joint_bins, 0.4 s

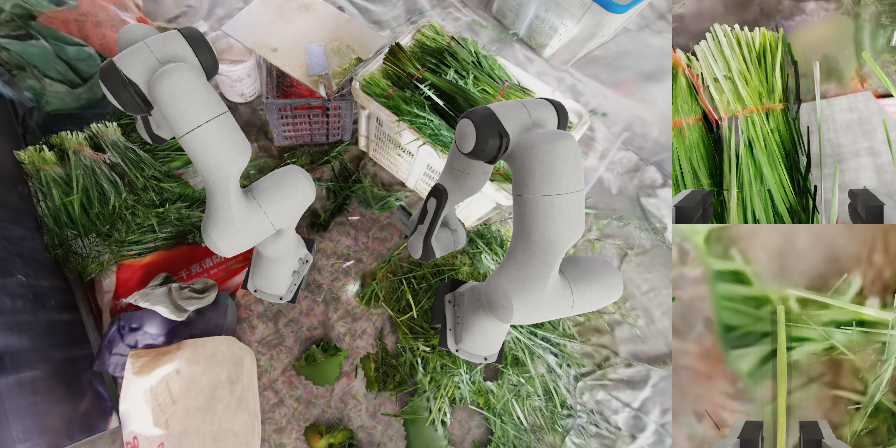R joints 27 59 6 -148 -10 202 115, 209 -94 45, -15 9 -98, -51 -86 0, 19. L joints 53 50 2 -107 -7 160 157, 350 811 160, 4 3 -100, -77 -64 -6, 77. Camera -208 81 1160, 34 9 -94, 28 -96 1

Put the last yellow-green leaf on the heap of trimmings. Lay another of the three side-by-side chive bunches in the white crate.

131 138 128 135 129 131 128 62 138 140 119 138 147 131 116 255
